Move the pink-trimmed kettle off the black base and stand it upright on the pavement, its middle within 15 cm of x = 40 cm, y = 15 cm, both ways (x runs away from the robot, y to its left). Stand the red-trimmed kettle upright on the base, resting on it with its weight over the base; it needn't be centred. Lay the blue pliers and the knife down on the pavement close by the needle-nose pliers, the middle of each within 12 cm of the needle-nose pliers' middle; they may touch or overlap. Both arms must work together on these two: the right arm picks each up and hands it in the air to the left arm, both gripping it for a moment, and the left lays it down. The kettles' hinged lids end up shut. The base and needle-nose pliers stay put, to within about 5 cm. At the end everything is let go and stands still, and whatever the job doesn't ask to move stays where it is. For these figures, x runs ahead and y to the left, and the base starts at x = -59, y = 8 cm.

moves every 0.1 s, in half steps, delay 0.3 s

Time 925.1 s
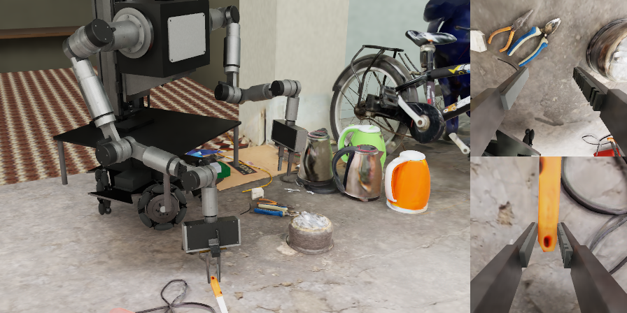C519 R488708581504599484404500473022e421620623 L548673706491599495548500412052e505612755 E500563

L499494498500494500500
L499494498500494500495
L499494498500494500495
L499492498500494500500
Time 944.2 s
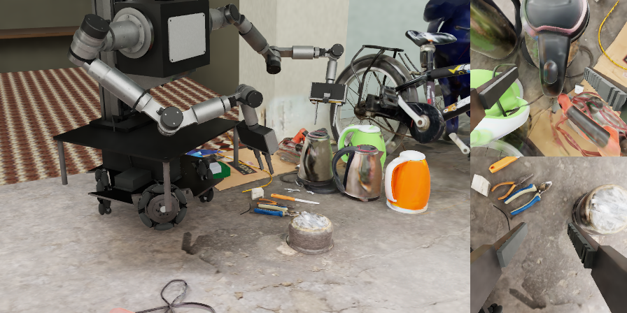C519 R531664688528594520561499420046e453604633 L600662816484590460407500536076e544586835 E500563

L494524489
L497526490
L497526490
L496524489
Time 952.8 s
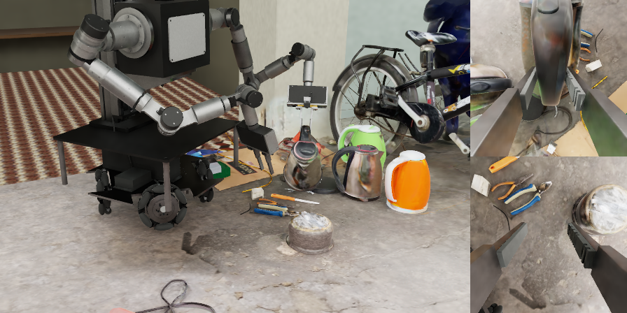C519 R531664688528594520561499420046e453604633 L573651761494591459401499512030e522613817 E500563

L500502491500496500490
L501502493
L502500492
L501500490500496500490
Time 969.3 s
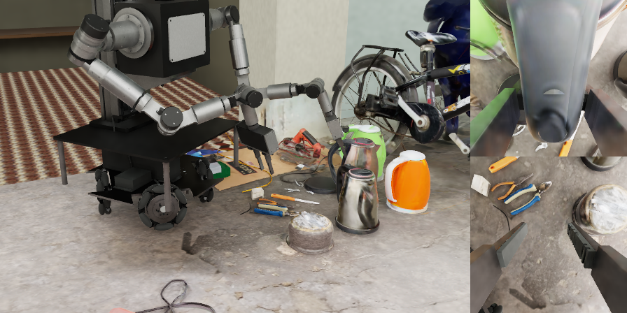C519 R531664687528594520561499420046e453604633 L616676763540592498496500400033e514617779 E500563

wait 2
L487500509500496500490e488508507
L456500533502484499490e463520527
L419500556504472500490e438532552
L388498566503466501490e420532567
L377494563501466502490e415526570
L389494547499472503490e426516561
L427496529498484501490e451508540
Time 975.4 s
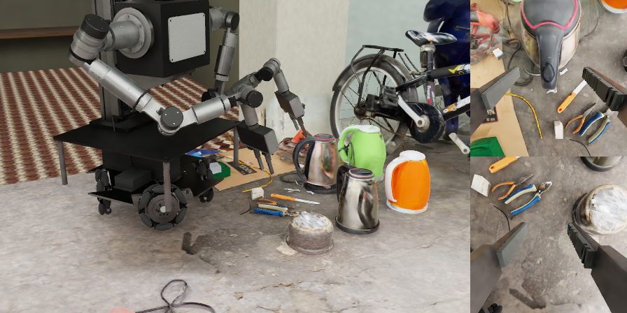C519 R531664688528594520561499420046e453604633 L572656778540591513529501404073e488624791 E500563

hold
hold
hold
hold
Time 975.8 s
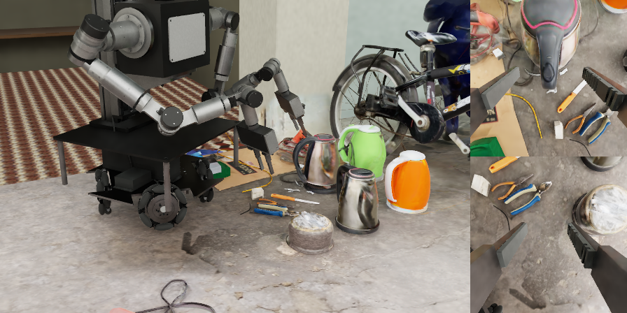C519 R531664688528594520561499420046e453604633 L572656778540591513529501404073e488624791 E500563

done
